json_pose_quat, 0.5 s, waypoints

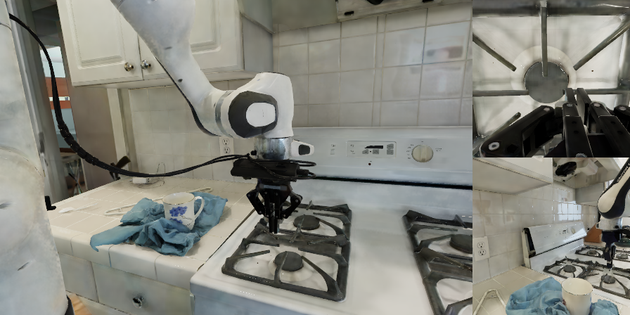R 456 -113 73, -2 0 -100, -28 96 1, 4. Camera -29 -453 377, 72 66 -22, 67 -74 -6
{"arm": {"position": [0.456, -0.113, 0.073], "rotation": [0.011, 0.143, -0.990, -0.002], "gripper": 0.004}}

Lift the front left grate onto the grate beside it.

{"arm": {"position": [0.474, -0.135, 0.061], "rotation": [0.000, 0.155, -0.988, 0.001], "gripper": 0.018}}
